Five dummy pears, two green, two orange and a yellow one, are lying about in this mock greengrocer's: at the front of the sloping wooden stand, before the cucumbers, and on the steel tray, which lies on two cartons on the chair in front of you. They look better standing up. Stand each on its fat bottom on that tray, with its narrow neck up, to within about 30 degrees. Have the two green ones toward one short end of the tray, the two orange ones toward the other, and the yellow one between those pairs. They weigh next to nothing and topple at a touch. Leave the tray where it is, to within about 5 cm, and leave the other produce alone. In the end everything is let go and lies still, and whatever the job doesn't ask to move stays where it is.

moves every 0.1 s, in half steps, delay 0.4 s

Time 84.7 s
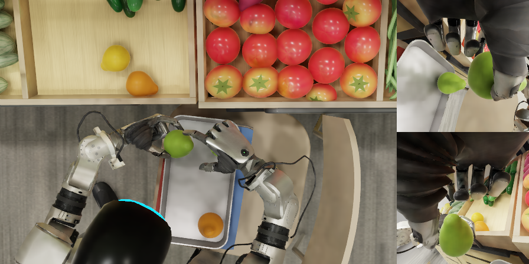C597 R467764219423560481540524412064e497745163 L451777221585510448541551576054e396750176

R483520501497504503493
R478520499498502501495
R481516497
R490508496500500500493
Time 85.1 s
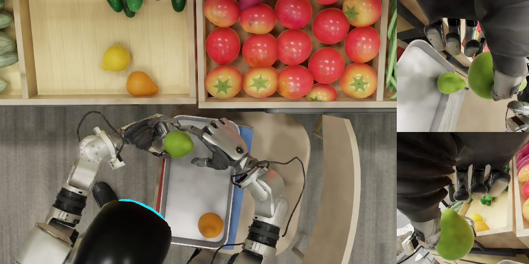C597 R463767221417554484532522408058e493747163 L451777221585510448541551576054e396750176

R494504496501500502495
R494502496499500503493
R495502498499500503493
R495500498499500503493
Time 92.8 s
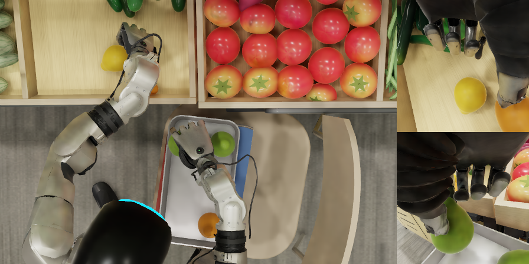C597 R456788219467593483538497408036e483751157 L427783268451581467501538592068e412733222

L496484517508498499500
L497488514506498499500
L499490509
L500496504
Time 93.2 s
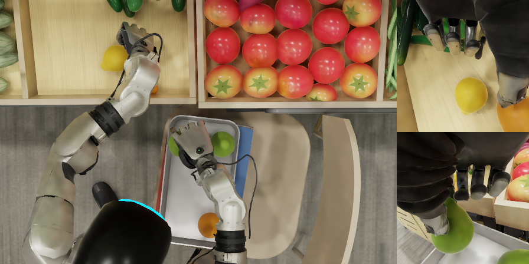C597 R456788219467593483538497408036e483751157 L427783269450580468501538593068e413733223

hold
hold
hold
hold
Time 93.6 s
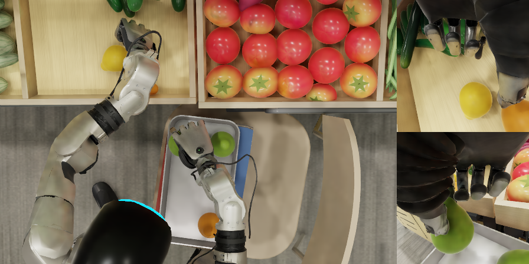C597 R456788219467593483538497408036e483751157 L427782270450581470500535594068e413732223

R501512502 L490504502
R501524502503500503500 L477510503
R503532501502500506500 L470516502
R502534499503500507500 L471520499
R504530500502500506500 L477518497
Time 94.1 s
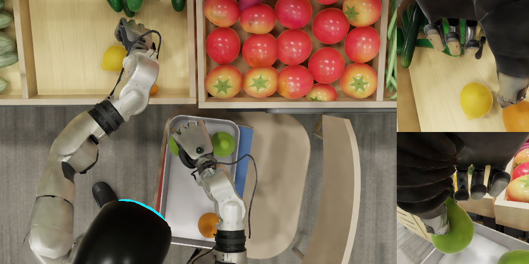C597 R456788220467593483538497408036e483751158 L427782271450581470500535594069e413732223

R504528498 L476522495
R503526497 L475526493
R500522496 L480524493
R501518497 L478526490
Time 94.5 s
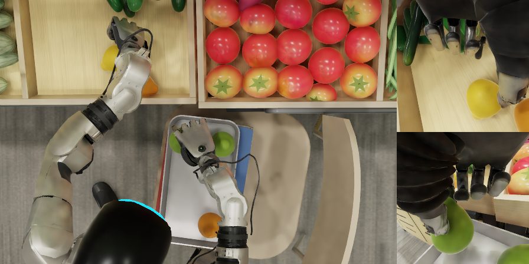C597 R456793220464592486538500407036e484750159 L422783272450581471499534594069e410733223

R501514497 L477530488
R501512497 L479530487
R501508497 L481530486497498499496
R502506499 L482532484
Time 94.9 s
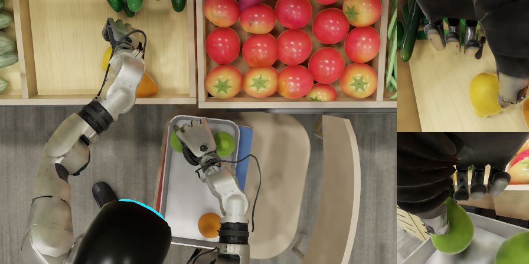C597 R456797220463592486538501407036e484750160 L418787271450581471500534594069e409734222

R504506498500500500507 L486526487
R503506497498500501534 L492516491497500499495
R503504497498500501535 L497510493497500499495
R503504497498502501515 L496508491496500502493
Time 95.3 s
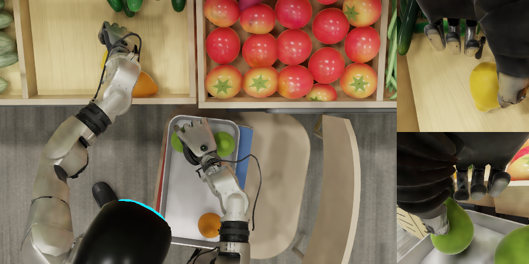C597 R456798220463592486538501408036e485750161 L415791270450582471500534594069e407736220

L497508493496500502493
L497508493496500502493
L497506493498500501493
L498504496498500501493
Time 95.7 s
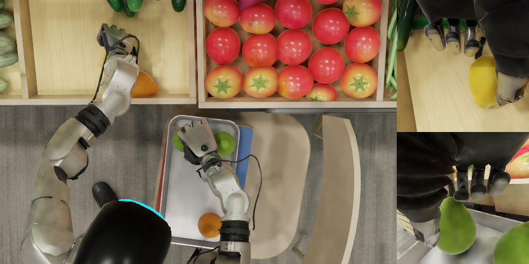C597 R456799220463592486538501408062e485750161 L414793270450582471500533594063e407736220

L498502496498500501493
L497502499498500501493
L499500498500500500495
L497500499500500500495
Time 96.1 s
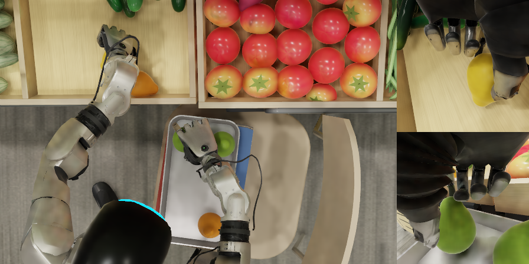C597 R456799220463592486538501407063e485750161 L414793269450581470500534594054e407736220

R503488501 L499488498499500498507
R503476503 L499478498
R504466505 L504468500
R505464507 L510464502500502496500
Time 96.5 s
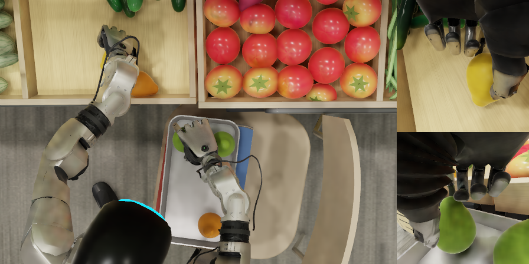C597 R456799220463592486538501407063e485750161 L414793269450581470500534594053e407736220

R507466506 L509464501498504490500
R506468504503502503500 L511466495496504486500
R507470501503504503500 L514468492494504481500
R506474499505508507500 L518468490494506476500
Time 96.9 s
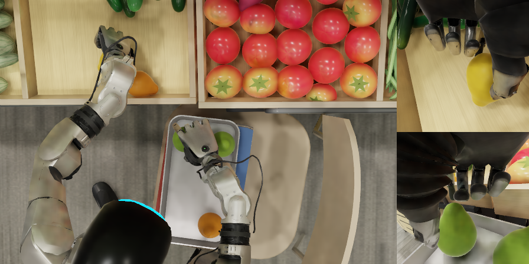C597 R457796220462591485537500407063e485750160 L413790268450581468500536593053e403736220

R506478499508510508500 L519466490494506475500
R506480499508512509500 L521466489493504473500
R504480500509512511500 L523466488493504473500
R504480500509514511500 L521468487491502473500
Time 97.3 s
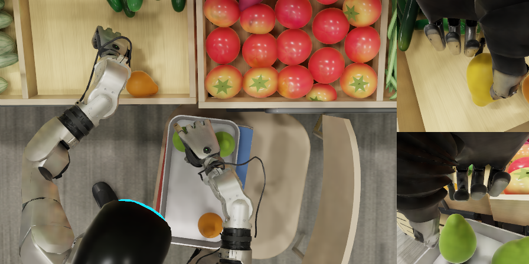C597 R458791220460591487536502407063e485750157 L414785266455583466504540592053e398734220

R504480498507514512500 L521468487493502473500
R504480498507516512500 L522470486492500471500
R504480498507516512500 L522470486492500471500
R504482498507514512500 L522470486492498471500
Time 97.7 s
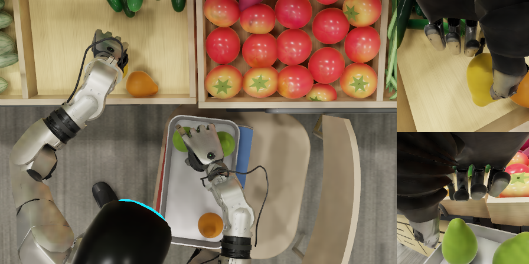C597 R459789219454589493528507404063e484750153 L416781263465586462512545589053e393732219

R503482497508514514500 L522472486492498471500
R500482496508514514500 L522474484492496471500
R500482496508514514500 L522474486494494470500
R501482497508514514500 L522476484495494472500
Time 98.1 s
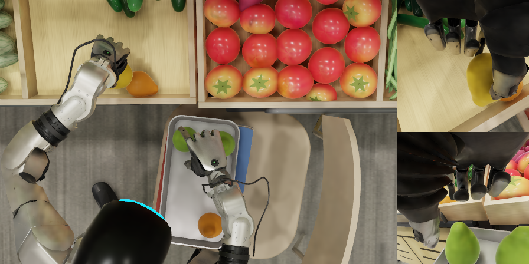C597 R459786218448585500518511402063e482750149 L418778259477587456520549585053e389731217

R502482495506516515500 L524476485493492473500
R502482495506514515500 L522478486493492473500
R500482496508514514500 L522480484493490473500
R499484494508514514500 L523482482493490473500
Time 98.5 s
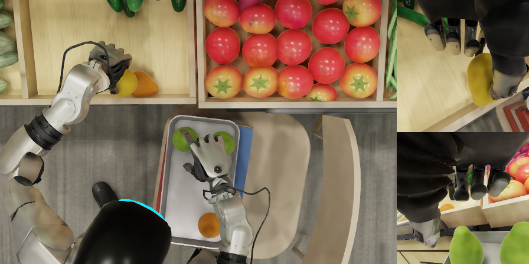C597 R460784216441580508508516402063e480750145 L421775255491586449525551582053e386731215

R499484492508514514500 L526482485493488473500
R499482492508512514500 L526484485493488473500
R497482493508512514500 L523486484491486473500
R497482493507510517500 L522488484492486475500
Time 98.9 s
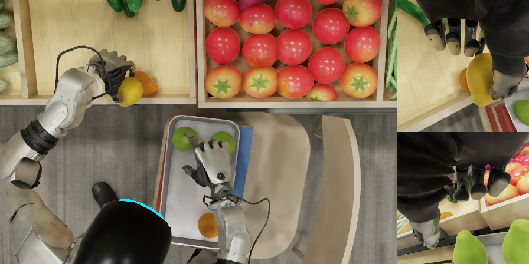C597 R460782215435575516497519402063e478749142 L424774251505582443529553580053e384733213

R497482493509510516500 L522488486492486475500
R499482492509510516500 L523490484492486475500
R498486490507510517500 L523490484492486475500
R498486490507510517500 L522490484492484475500
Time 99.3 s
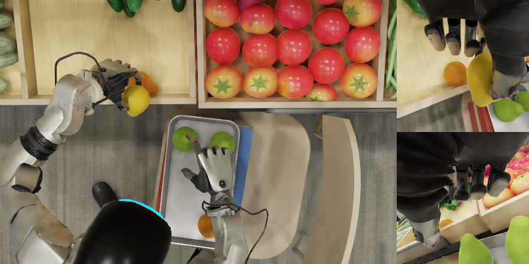C597 R461780214431568525487522403063e476748139 L428774246520576438531555577052e384735210

R497486488509510516500 L522490484490484476500
R495486489509510516500 L521492482490484476500
R495486489509510516500 L521492482488484477500
R496486491510510518500 L521492482488484477500
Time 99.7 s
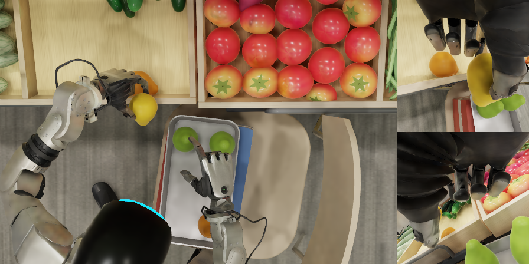C597 R461778213427560533477525406063e474748137 L432774242534567434533557575052e384738206

R498488490510508518500 L519492483488484477500
R498488490510508518500 L521494482486484478500
R497488488509508516500 L521494482486484478500
R497488488509508516500 L520494481484482477500
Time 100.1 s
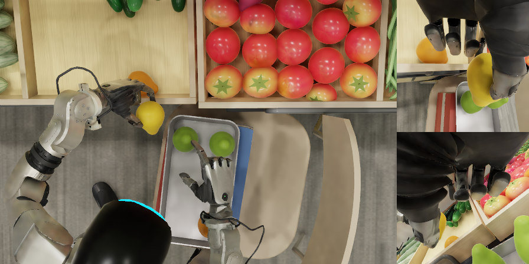C597 R462775211425551542468527409063e472747135 L435774237548556433534559573052e385741202

R497486488510508518500 L520492481483482475500
R497486488512508517500 L520490481482482473500
R497486488512506517500 L520490481482484473500
R496492491507502510500 L513492490488488483500
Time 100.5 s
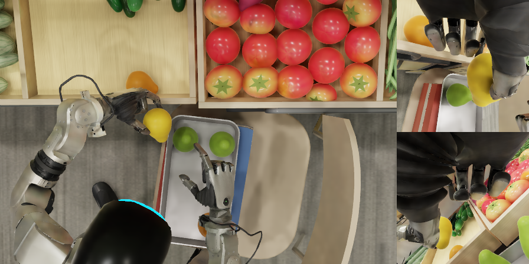C597 R462773210423541549460530413063e471746134 L439775233560542432535562570052e386744197

R496492491507502510500 L511492491488490483500
R497492493507504512500 L512492486483488481500
R496494491507504510500 L512492486483488481500
R496494491507504510500 L511490489485488480500
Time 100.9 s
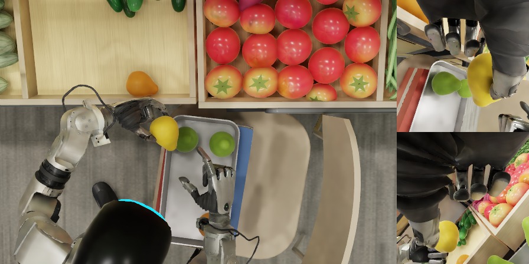C597 R463771209423531556453531418063e471746134 L443774229571525435538565566052e388747192

R495492493507502510500 L511492489485490480500
R495492493507502510500 L510490487483490481500
R495494493506502508500 L507492491489492485500
R495496493506502508500 L505490491487492486500
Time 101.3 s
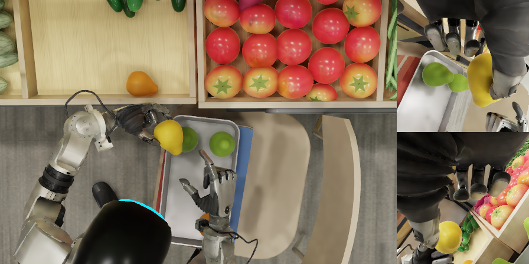C597 R463770208423524560448532421063e471746134 L445774227577512437540567563052e390748189

R495496493506500508500 L507490491487494486500
R493494494505500507500 L507490491487494484500
R495494493505500507500 L506492489487494484500
R495496493505500507500 L505492491489494485500
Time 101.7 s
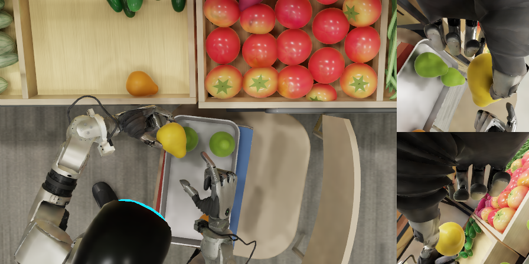C597 R464769208424518563445532423063e471746134 L447773225581500441543568559052e392749186

R492498492503500507500 L505490491490494487500
R493498494502500506500 L504490494491496489500
R495498493504500505500 L504490494491496489500
R493498494 L504490494491496489500
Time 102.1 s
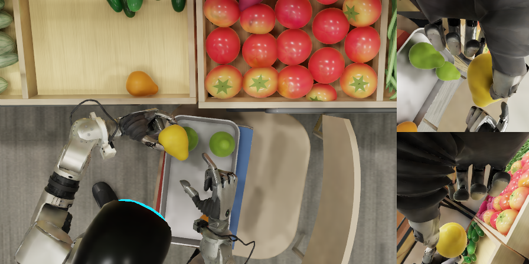C597 R464768208425513564442533426063e471747135 L449772224582489444547568556052e393750184

R493498494502498504500 L504490494492496491500
R491500495502498504500 L501492493492496491500
R493498494 L501492493492496491500
R493500494 L503492492493498490500
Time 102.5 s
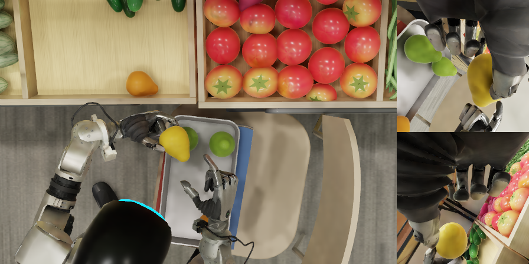C597 R465767207426509566440533427063e471747135 L449771223583482447550568554052e394750183

R493498494502498504500 L504492494494498492500
R493498494 L502494495495498493500
R493498494502500504500 L502492495495498493500
R493498494 L502492495494496492500
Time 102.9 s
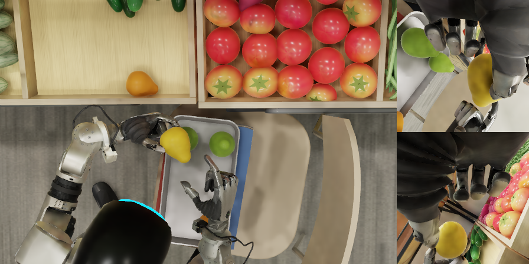C597 R465767207426508567439533428063e471747136 L450770222583476449552568552052e395751182

R493500494502498504500 L501492493492496491500
R491500495502498504500 L501492493492498491500
R491500495502498504500 L502492495494498492500
R494498496 L502492495494498492500
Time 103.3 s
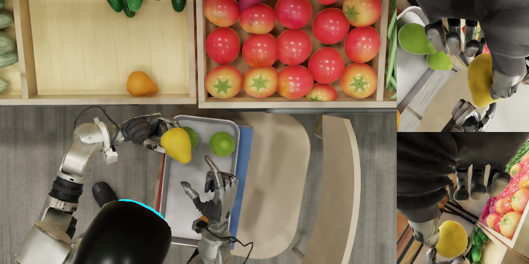C597 R465766207426506567438533429063e471747136 L450769222582473450553567551052e395751182

R495500498 L502494495495498493500
L500494496
L500496496
L500496496
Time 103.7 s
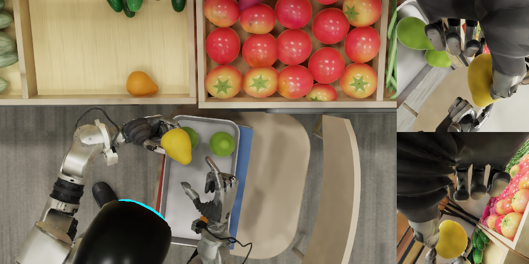C597 R465766207427504568437533430063e471747136 L451769221582469452555567550052e396751181

L501496497
hold
hold
hold
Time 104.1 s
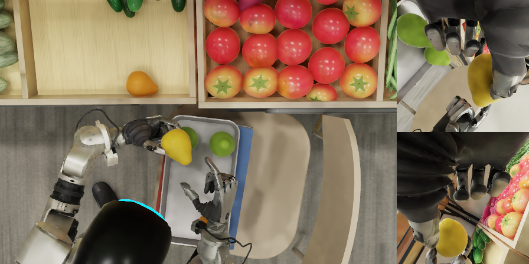C597 R465766206427503568437533430063e471747136 L451769221581466453556567549052e396751181

hold
hold
R495498509513500490496
R492496517524500479500
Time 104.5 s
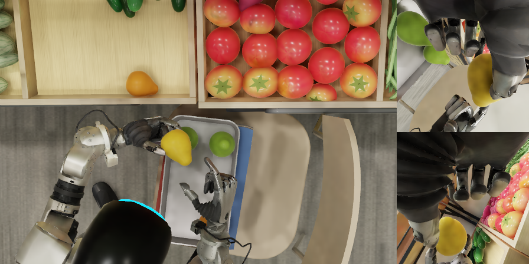C597 R465766206426503568437533430063e471747137 L451768221581465453557567549052e396751180

R487500521528498473500
R488502518526500474500
R484506518521500478495
R483506520516500480495
R485508515510500487493
R486506517503500492493
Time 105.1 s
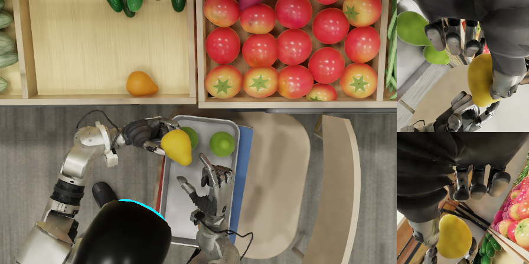C597 R463765210426501568442550436063e473750142 L451768221581465453556567549052e396751180

R483506520
R488504518
R494504511499500498495
R500502504500502500495
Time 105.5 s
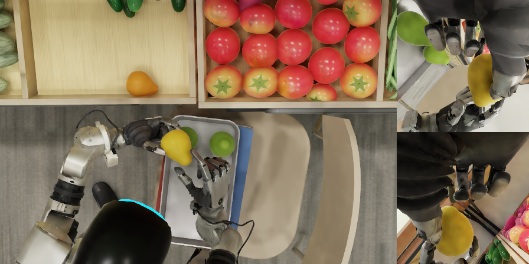C597 R460765213426502568448562441054e475751149 L451768221581465453556567549052e396751180

R502500504500502500493
R502498504502502499493
R500498504500500500493
R499500503500500500493
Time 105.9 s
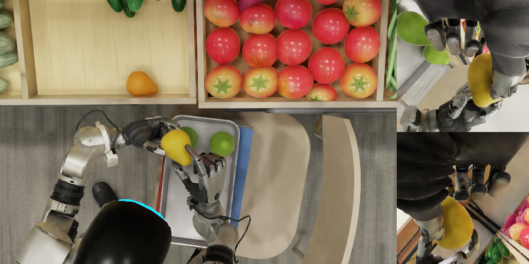C597 R458766215426503567449562441049e475751151 L451768221581465453556567549052e396751180

R498500501500500500493
R500502500499500498493
R500502500499500498493
R500502500499500498495
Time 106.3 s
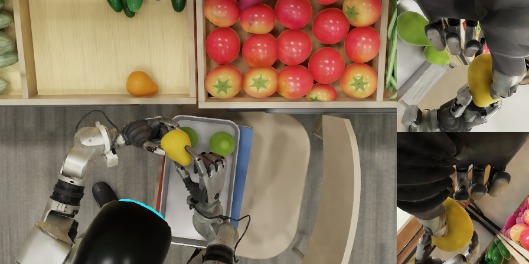C597 R459766216427502568448562442039e475751151 L451768221581465453556567548052e396751180

R500502500500500500495
R500500500500500500507 L500498500500500500523
L500498500500500500523
L500498500500500500511
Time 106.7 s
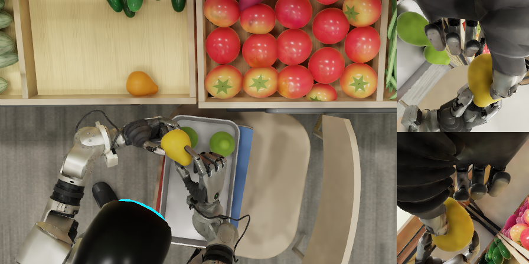C597 R459766216427502568448562442037e475751151 L451768221582465454556567549052e396751180

R500500500500500500507
hold
hold
hold
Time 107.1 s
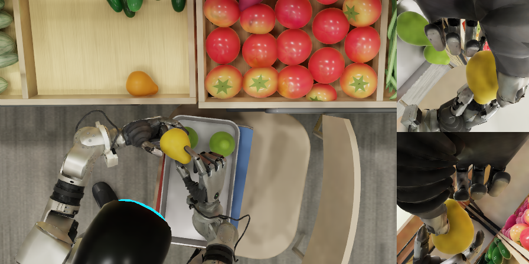C597 R458766216427503568448562442034e475751151 L451768221581465453556567549068e396751180

hold
R502502499499498498500 L492504506
R501502497 L481510512
R501502497498498496500 L474512515
R504504494493494490507 L474514520502500506500
R506506493491492484500 L474516522503500512500
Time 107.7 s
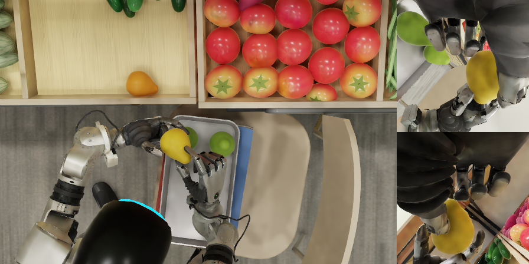C597 R458766216427503568448562442033e475751151 L451768221582466453556567549069e396751180

R510504493494492485507 L477516523502502514500
R511504495493490483500 L478518525504502524500
R500500500500500500507 L500500500500500500500
R500500500500500500500 L500500500500500500500
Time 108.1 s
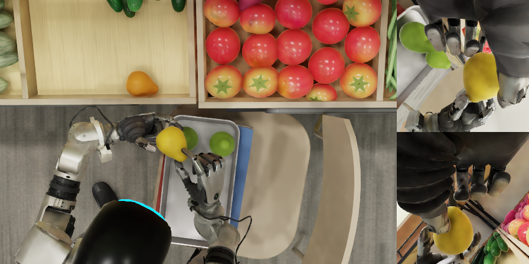C597 R458768215424509564454562436029e475751150 L447769223581467452556567549069e394750183

R500502500500500500507
L494506507
R503496501502500499507 L496506502
R503496501 L496506502
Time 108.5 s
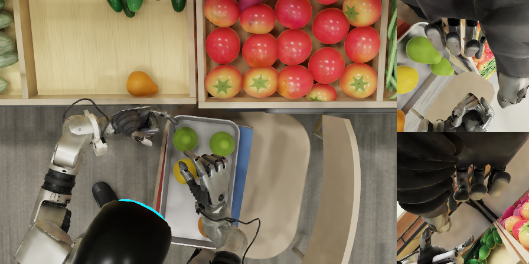C597 R459769214423517561461562432026e477751147 L445770225582472450554569549069e393750185

R503494501503502501507 L496506502
R501496502 L496506502
R503496501501500502507 L496506502
L498504501
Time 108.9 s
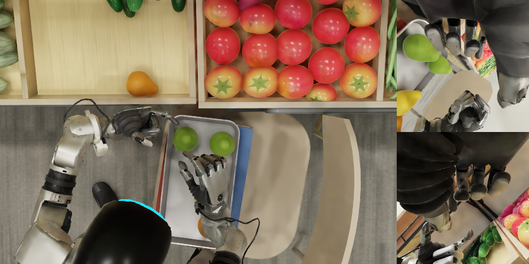C597 R458770214422519560462562431022e477751147 L446769226582471450554568550069e393750185

R500498500501500502507
hold
R500500500500500500507
hold
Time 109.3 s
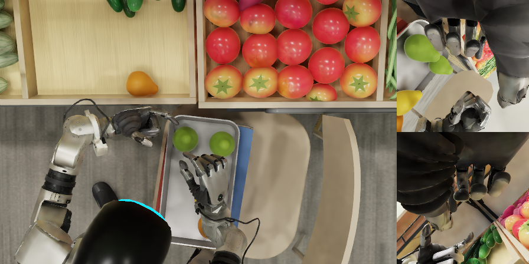C597 R459770214422518560462562432019e477751147 L445770226582472450554568549069e393750185

R500502500500500500507
hold
R500500500500500500507
hold
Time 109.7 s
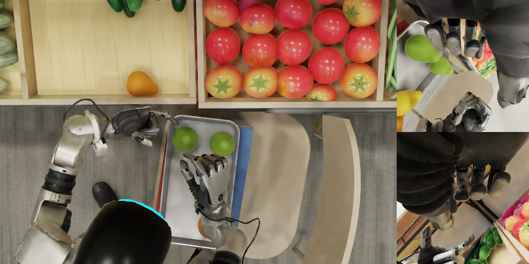C597 R459769214422518560461562432015e477751147 L445770226582472450553569549069e393750185

R497500499499500498507
hold
R500500500500500500507
hold
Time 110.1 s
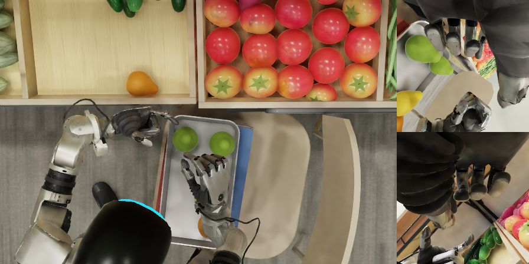C597 R459769214422518561461562432012e477751148 L445770226582472450553569549069e393750185

R500500500500500500507
hold
R500500500500500500507
hold
